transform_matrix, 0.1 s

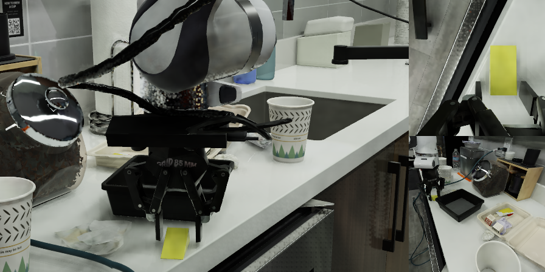R 232 430 17, 1 -2 -100, -6 100 -2, 50. Camera -592 232 366, 95 19 -25, 19 -98 0
matrix: -0.998 -0.065 0.013 0.232 -0.065 0.998 -0.017 0.430 -0.012 -0.018 -1.000 0.017; gripper: 0.050

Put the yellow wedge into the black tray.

matrix: -0.997 -0.074 -0.004 0.228 -0.074 0.997 -0.006 0.431 0.004 -0.006 -1.000 0.014; gripper: 0.049
